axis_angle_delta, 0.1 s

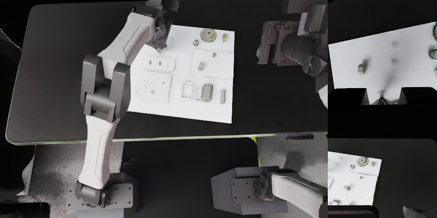R 342 -252 237, 75 0 -66, 1 -100 1, 74. L 502 57 48, 43 -16 -89, -37 -93 -1, 10. Camera -8 54 786, 35 -1 -94, -4 -100 0

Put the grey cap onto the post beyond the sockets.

right rotation: -0.14 0.95 0.28 0.1
left position: 0.2 -0.2 -1.2; rotation: 0.11 0.99 0.00 1.5; gripper: 0.0
